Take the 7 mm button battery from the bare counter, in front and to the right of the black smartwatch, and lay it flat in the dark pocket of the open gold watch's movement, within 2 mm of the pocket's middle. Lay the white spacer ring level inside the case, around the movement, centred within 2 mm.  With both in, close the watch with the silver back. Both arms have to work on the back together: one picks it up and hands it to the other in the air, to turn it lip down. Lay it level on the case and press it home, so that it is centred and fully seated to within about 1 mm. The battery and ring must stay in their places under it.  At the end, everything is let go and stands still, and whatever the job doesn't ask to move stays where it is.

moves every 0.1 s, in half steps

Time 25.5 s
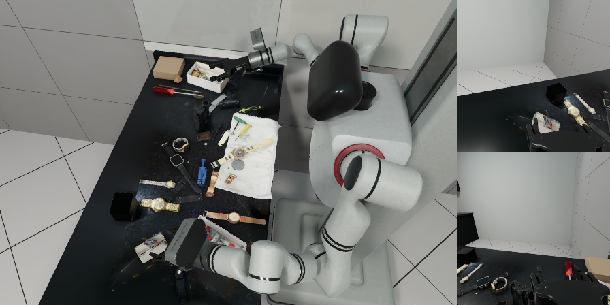C555 R484697476404528490490502600064e600687447 L458699317429560536544499590063e554684299

R495508472501500490460
R488518443501500480460
R485522427504500477471
R490514455504500485490e507496514
R489514454504498485500e502494525
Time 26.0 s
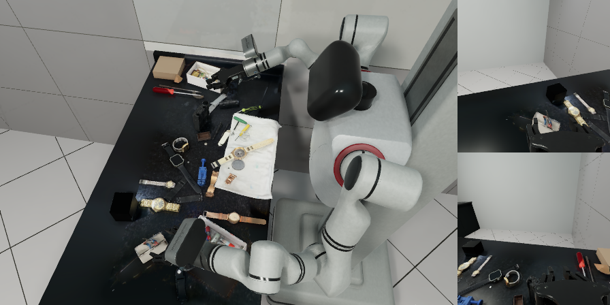C555 R481700463409540490491504599023e598688446 L458699317429560536544499590063e554684299

R492522454506502477500
R486518433506500477500
R489510454504498485500e472500515
R489512454502498486500e468496526
R489520451505500478500
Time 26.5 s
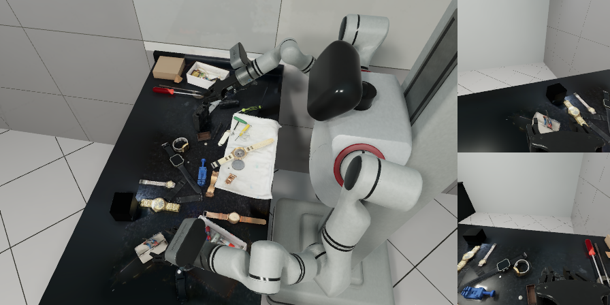C555 R479706452418556493494503600023e591688449 L458699317429560536544499590063e554684299

R485518430505498478500
R487510450503498487500
R489514451502500486500e451488521
R489528444502502478500e434482526
R486526439508496478500
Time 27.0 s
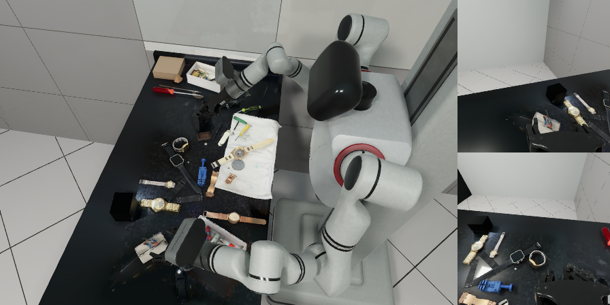C555 R476712436430572495495502600023e573686449 L458699317429560536544499590063e554684299

R490514465504498485500
R491518458502498486500
R490532450501502480500e439476501
R487530437503500481500e436470504
R487532450505498481500
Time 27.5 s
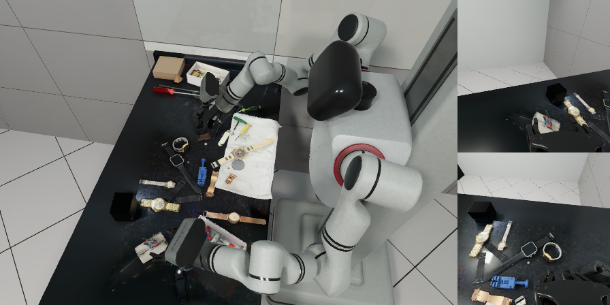C555 R474720423443582496496501600023e558681447 L458699317429560536544499590063e554684299

R487536450503498481500
R490532447501498483500
R494518464501500490500e462474505
R493514471501500493500e466472516
R491516482504498493500
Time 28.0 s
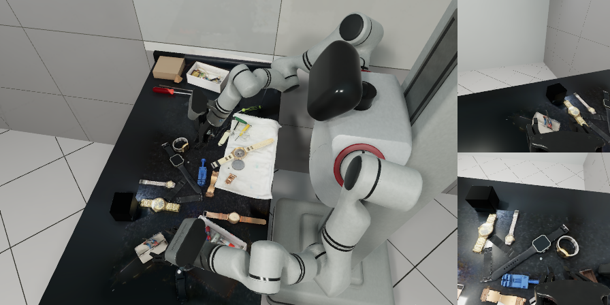C555 R472727414454589498496500600023e548675445 L458699317429560536544499590063e554684299

R492514478501498493500
R495512478501500493500
R495510481500500494500e472474508
R497508482498500496500e473472517
R494506495503500497500
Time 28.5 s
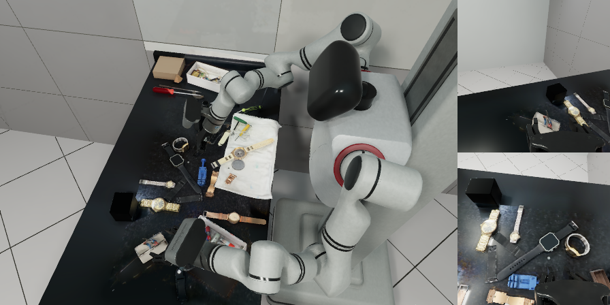C555 R471730409459591498496501600023e542670444 L458699317429560536544499590063e554684299

R494506492503500497500
R497506485501498496500
R499506486e482478506
R498502490e487482513
R496498505
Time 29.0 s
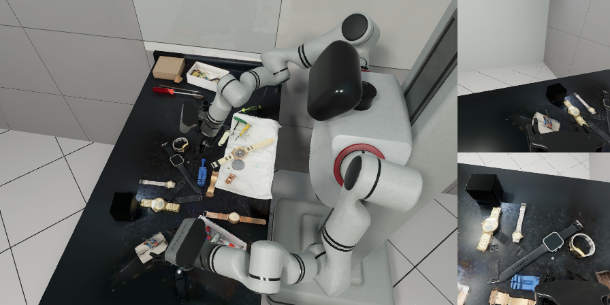C555 R471732407462592498496500600023e539667444 L458699317429560536544499590063e554684299

hold
hold
hold
R488512498500502500490
R481522497500502500490
R482524493500498500493
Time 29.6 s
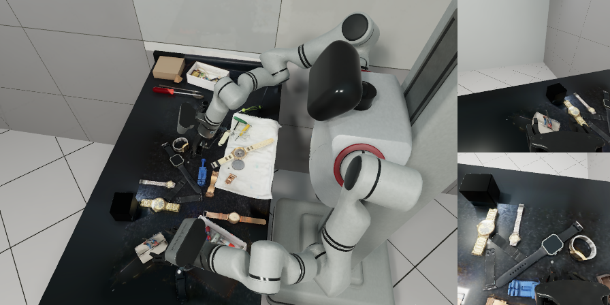C555 R468734408462592499497500600015e538666443 L458699317429560536544499590063e554684299

R490512494
R491510495e489484504
R490512494e488482505
R487508500
R490508499
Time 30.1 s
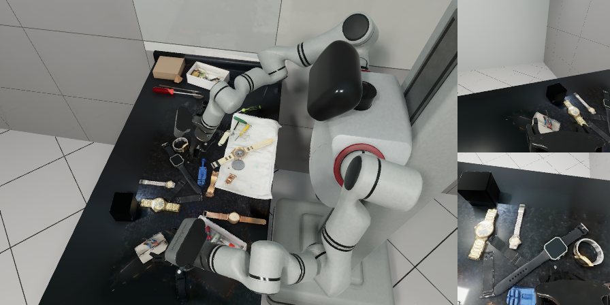C555 R465738407461592499496500600013e536664443 L458699317429560536544499590063e554684299

R491510498
R491512495
R494510492
R498504493e493490502
R501500496e493490505
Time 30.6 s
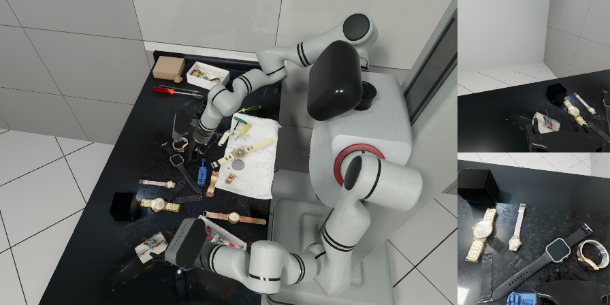C555 R464740407462592499496500600013e536663442 L458699317429560536544499590063e554684299

R497498503
hold
hold
hold
R497504500
R496508502
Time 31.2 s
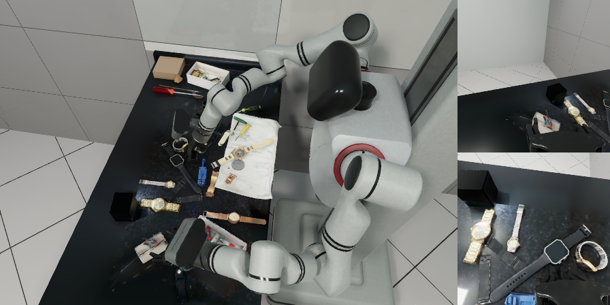C555 R463740407461592499496499600013e535662442 L458699317429560536544499590063e554684299

R497510500
R496512499
R498508499
R500504497e493490505
R503504497e492488506
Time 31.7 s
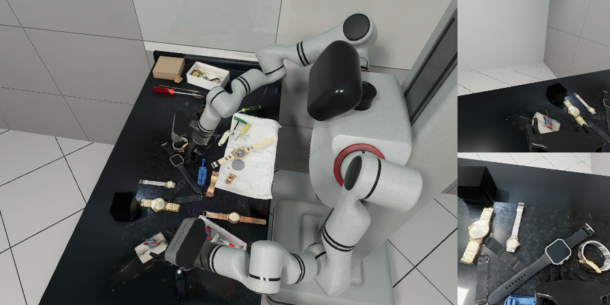C555 R463742407462592498496500600013e535662442 L458699317429560536544499590063e554684299

R497500503
R497500503
R499502502
R500504503
R500504503
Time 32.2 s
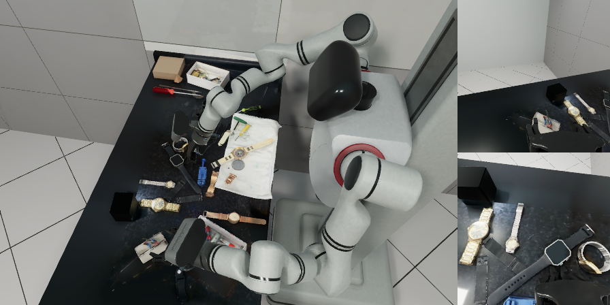C555 R463743407461592498496500600013e534661443 L458699317429560536544499590063e554684299

R502506504
R503506503
R502506501e495490506
R502506501e493488505
R500500500
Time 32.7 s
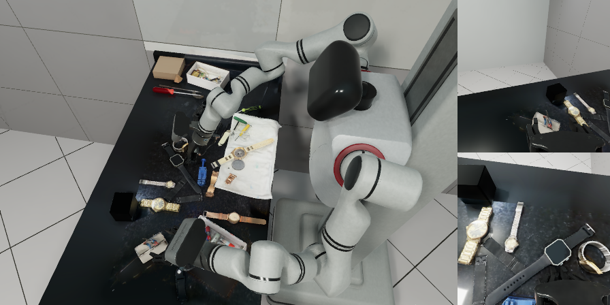C555 R463744408461592498496500600012e534660443 L458699317429560536544499590063e554684299

R500500500
hold
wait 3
R500502500
R500504500
R500504500500500500494
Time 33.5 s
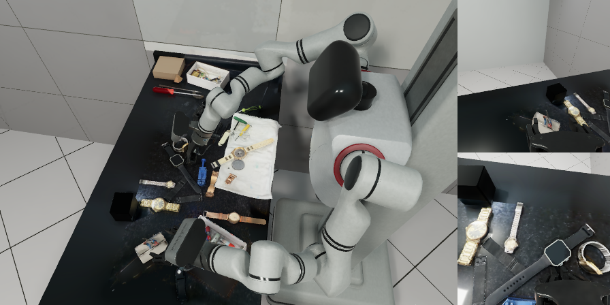C555 R462744408461592499496500600011e534660443 L458699317429560536544499590063e554684299

R500504500500500500494
hold
hold
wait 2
R502500501500500500507
R502500501
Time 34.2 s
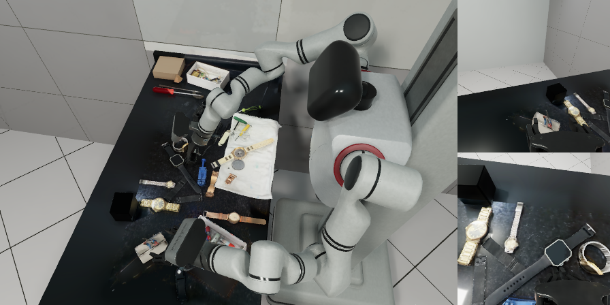C555 R462744407461592498496500600005e534660443 L458699317429560536544499590063e554684299

hold
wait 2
R506478502
R512458502
R512448505
R516448506
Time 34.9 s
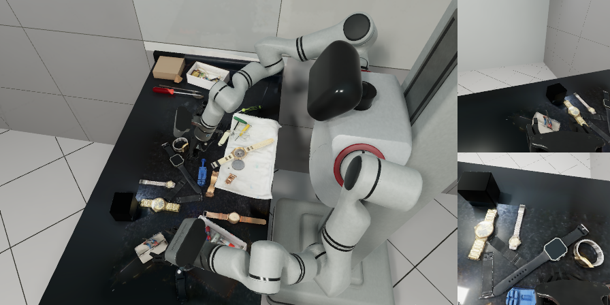C555 R465738407462592498496500600006e533658446 L458699317429560536544499590063e554684299

R539462509500504500500
R558474512500508500500
R548488514502506501500
R547494513502506501500
R561498512500508500500
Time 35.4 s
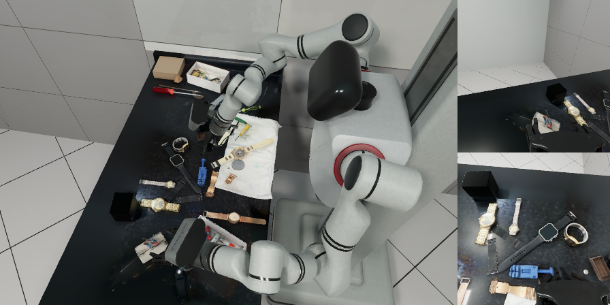C555 R479731409461592500502501600006e537661453 L458699317429560536544499590063e554684299

R562502513500506500500
R561502515502508501500
R565500513502510501500
R562500507500506500500
R563502506500506500500
